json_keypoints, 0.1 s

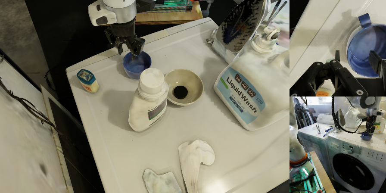R 598 -118 70, 1 0 -100, 51 86 0, 50. Camera 1047 -65 595, -46 1 -89, 4 100 -1
{"arm": {"points": [597.3, -117.7, 190.3, 580.6, -147.8, 70.1, 616.2, -87.5, 70.4]}}

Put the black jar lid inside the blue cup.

{"arm": {"points": [625.4, -79.1, 220.1, 604.5, -113.4, 100.2, 645.6, -45.1, 100.0]}}
